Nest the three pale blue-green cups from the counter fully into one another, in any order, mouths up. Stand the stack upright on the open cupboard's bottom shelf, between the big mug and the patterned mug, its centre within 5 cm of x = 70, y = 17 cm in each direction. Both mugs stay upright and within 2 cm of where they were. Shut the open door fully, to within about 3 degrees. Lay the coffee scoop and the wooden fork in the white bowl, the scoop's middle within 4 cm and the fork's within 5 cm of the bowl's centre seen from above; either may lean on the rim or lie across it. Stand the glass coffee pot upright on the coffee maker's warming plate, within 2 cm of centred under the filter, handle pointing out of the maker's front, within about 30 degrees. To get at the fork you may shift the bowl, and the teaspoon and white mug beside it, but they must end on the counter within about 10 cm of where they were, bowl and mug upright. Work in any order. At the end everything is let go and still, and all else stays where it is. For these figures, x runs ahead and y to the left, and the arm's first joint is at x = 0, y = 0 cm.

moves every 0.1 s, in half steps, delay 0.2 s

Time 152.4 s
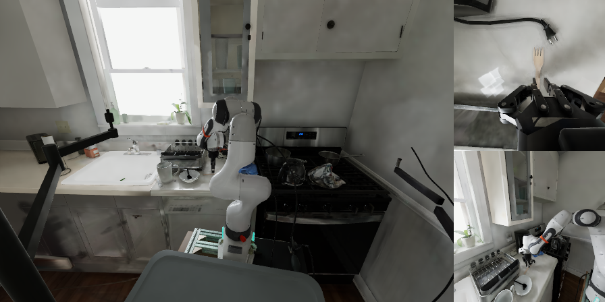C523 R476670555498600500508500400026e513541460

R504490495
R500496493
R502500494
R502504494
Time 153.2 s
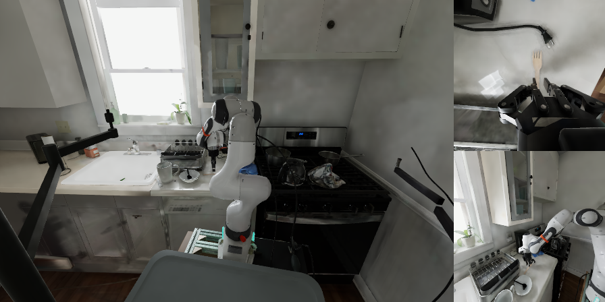C523 R477668554500600500507500400026e512540459

hold
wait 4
R492512504502496501500
R485522503502492501500
R484530501499492502500
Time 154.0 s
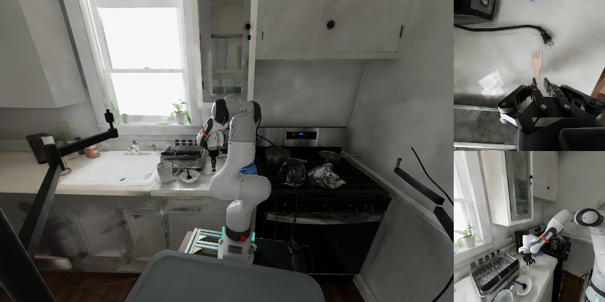C523 R477668554500600500507500400026e512540459

R486536502499492502500
R488538506499494502500
R491540508
R493540510
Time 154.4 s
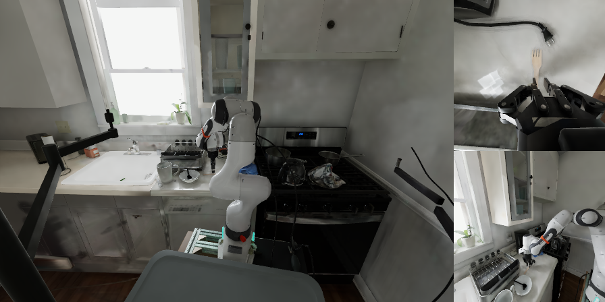C523 R476670553500600501509501400026e512540459

R494540508
R494532508
R496524509
R496516509
